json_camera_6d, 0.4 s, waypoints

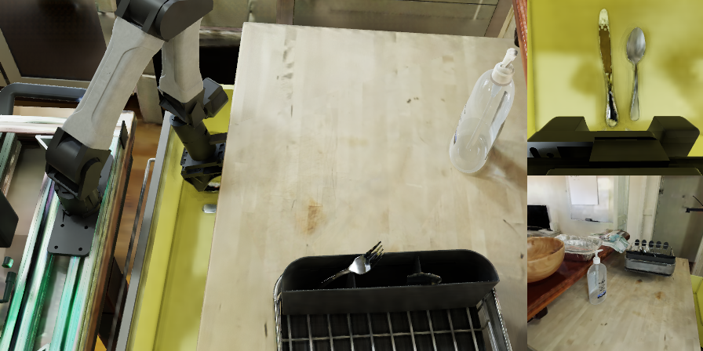R -136 11 1411, 32 63 71, -10 77 -63, 36. Camera 1001, 0 -54 -84
{"arm": {"position": [-0.136, 0.011, 1.411], "rotation": [0.943, -0.127, -0.307, -0.102, 0.767, -0.633], "gripper": 0.036}}

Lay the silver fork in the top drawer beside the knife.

{"arm": {"position": [-0.129, 0.017, 1.404], "rotation": [0.938, -0.332, -0.099, 0.100, 0.532, -0.841], "gripper": 0.033}}
